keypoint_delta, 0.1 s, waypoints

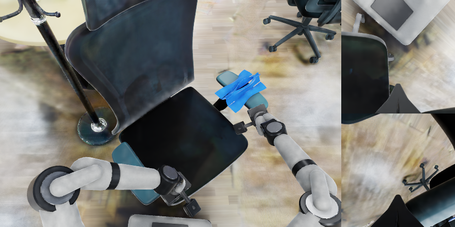R 377 916 482, 18 83 52, -42 -41 81, 0. L 13 929 162, -11 98 -17, -76 -19 -62, 0. Camera 1123, 1 88 48, 100 -1 0

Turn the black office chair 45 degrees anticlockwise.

R500500498 L499500500501501501501501501
